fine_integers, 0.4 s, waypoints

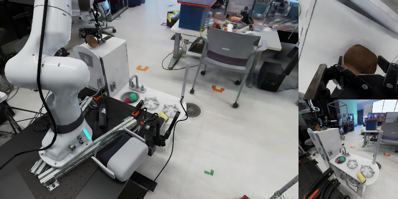R 589 442 414, 0 0 -100, -50 87 0, 83. Camera -253 -527 984, 63 38 -67, 51 -86 0
58894,44196,41407,-8042,30335,16,8299

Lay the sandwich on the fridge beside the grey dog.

58505,42406,48523,-8123,30410,-49,8288
